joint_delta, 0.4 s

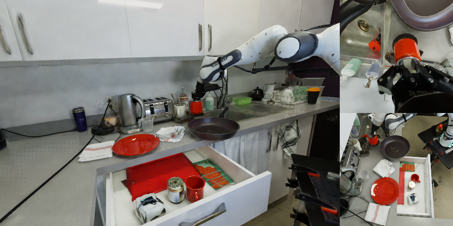R joints -22 39 -4 -74 4 139 -2, 770 -346 166, 39 -17 -90, 40 92 0, 35. Camera 359 699 381, 51 -82 -25, -86 -51 -7

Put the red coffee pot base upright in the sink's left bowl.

R499502500506500497496523
